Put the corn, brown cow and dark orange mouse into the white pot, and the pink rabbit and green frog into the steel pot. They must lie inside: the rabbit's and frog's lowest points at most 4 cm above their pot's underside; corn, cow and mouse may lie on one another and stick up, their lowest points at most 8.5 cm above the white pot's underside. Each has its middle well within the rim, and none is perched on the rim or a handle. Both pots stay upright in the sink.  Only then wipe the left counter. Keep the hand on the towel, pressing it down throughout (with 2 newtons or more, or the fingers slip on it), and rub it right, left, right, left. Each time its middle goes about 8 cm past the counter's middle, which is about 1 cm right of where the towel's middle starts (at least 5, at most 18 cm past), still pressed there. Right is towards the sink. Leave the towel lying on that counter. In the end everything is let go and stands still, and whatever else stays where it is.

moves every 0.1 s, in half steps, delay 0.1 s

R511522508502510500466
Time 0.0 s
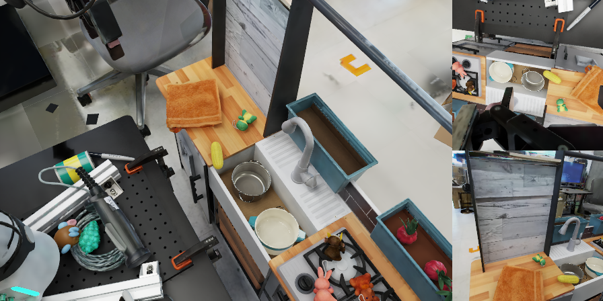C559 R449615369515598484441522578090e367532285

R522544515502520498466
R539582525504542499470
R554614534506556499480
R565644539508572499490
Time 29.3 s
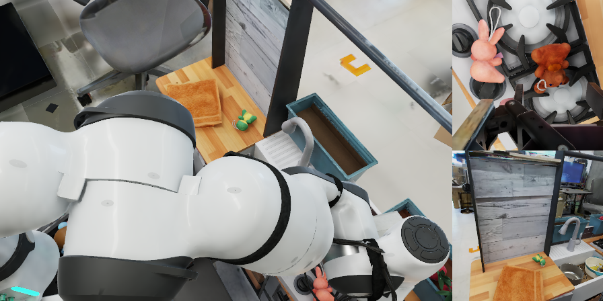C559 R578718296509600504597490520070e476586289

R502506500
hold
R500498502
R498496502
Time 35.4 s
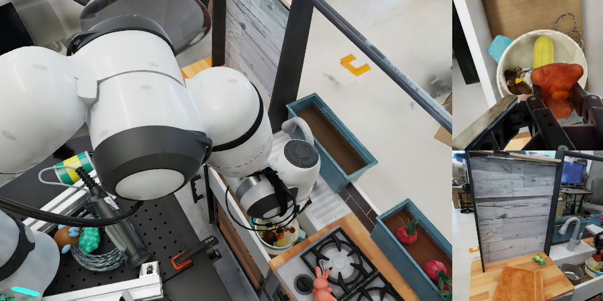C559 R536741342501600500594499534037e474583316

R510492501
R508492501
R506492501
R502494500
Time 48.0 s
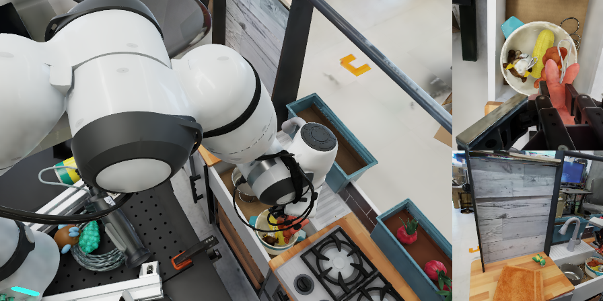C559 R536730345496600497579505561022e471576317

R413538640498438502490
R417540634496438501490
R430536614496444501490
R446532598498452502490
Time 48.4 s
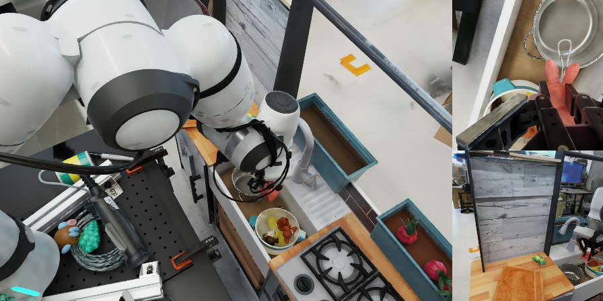C559 R522736368496600495559506581022e468579329

R469522566498464500490
R484514540500472500490
R498508516500482500490
R506502503500486500490
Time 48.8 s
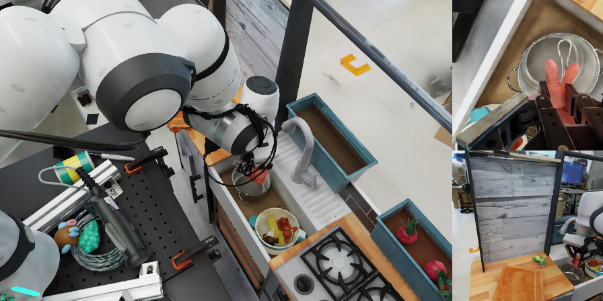C559 R515739379496600494546507589022e466582336

R506500499500490500490
R506498499500490500490
R504498497500492500490
R504498497500492502490
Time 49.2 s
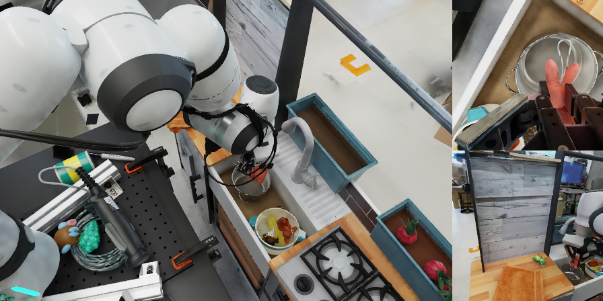C559 R515740380497600494544507590022e466583336

R503500496500494502490
hold
hold
hold
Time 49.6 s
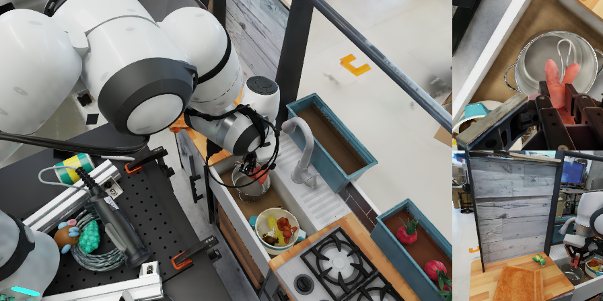C559 R516740379497600494542506591022e467583336

hold
hold
hold
hold
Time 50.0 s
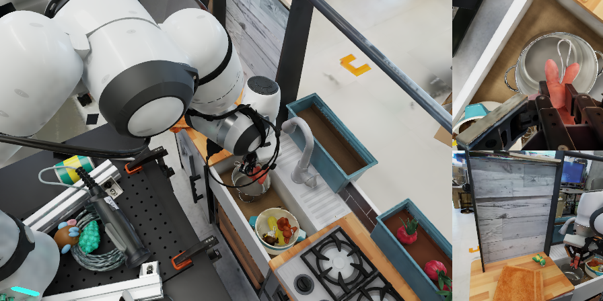C559 R515740379496600494541507591022e467583335

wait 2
R501518504
R501536506502500498490
R501564508
R501586508
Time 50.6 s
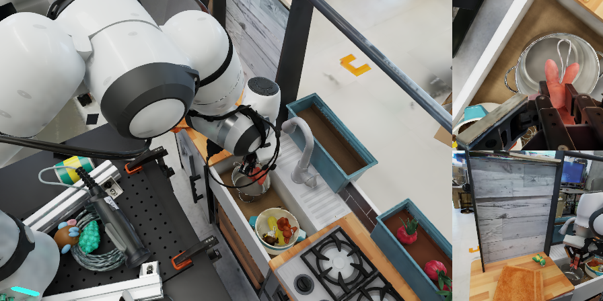C559 R515742379496600494541508591022e467585336

R505592509
R509592509505500495490
R513580510503498492490
R517568508503498492490
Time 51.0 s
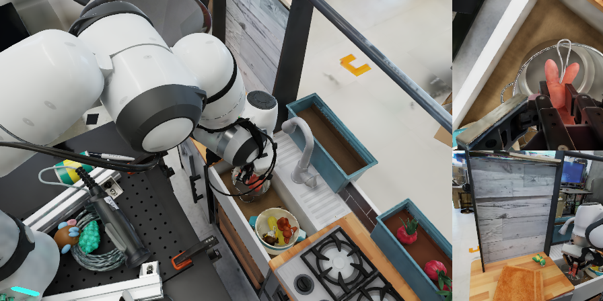C559 R513753379494600494542508591022e469594337

R517552508501498492490
R517540508501498492490
R515526508501498492490
R513516508501498492490
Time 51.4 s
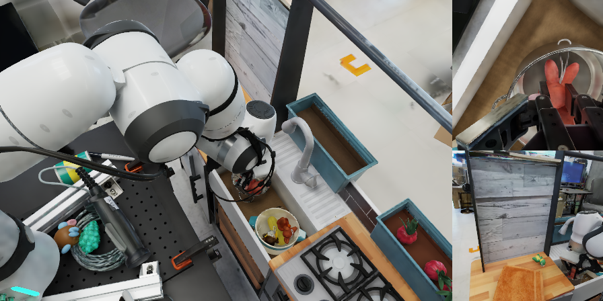C559 R514761379494600494542508591022e470602337

R513508506503498494490
R511504506503498494490
R510502503501498494518
R508502503501498494518
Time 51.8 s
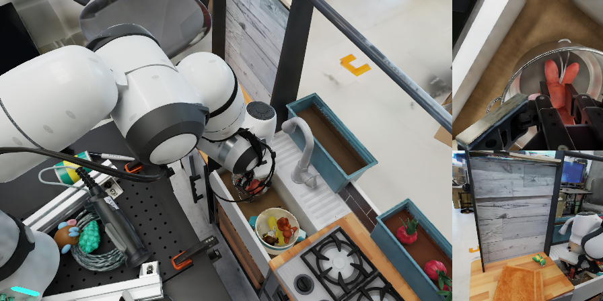C559 R515762380495600495542507591022e469603338

R506504501501498494518
R504502503501498496510
R500502500
hold
